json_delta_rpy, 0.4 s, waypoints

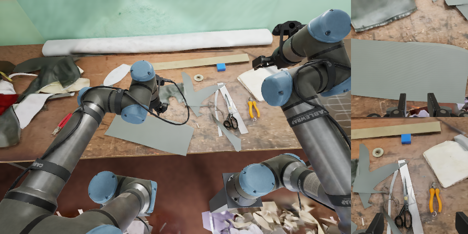R 378 -363 438, 50 -1 -87, -1 -100 1, 88. L 318 101 243, 15 -3 -99, -22 -98 -1, 30. Camera -158 8 967, 52 0 -85, -4 -100 -2

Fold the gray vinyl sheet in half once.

{"left": {"position": {"x": -24.8, "y": -113.2, "z": -103.0}, "rotation": {"roll": 1.3, "pitch": 6.7, "yaw": -5.2}, "grip": 0.34}}
